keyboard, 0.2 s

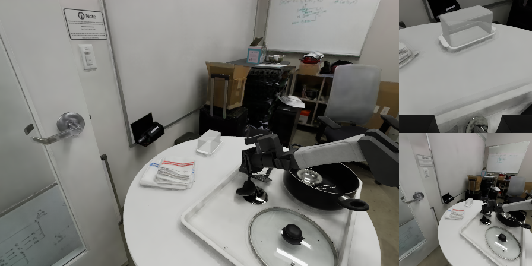R 202 551 711, -49 50 71, 84 6 53, 23. Camera 579, 1 46 89, 100 -1 0

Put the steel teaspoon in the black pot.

> a1 f2 x1
